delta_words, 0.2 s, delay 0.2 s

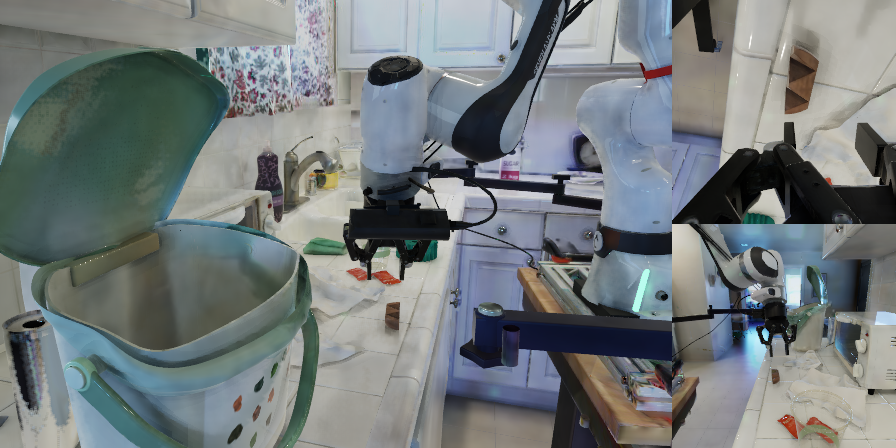R 81 282 775, 2 92 38, -100 1 4, 50. Camera 374, 0 25 97, 100 0 0

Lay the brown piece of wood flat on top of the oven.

R right 14 down 3 near 6 cw 4 open 1
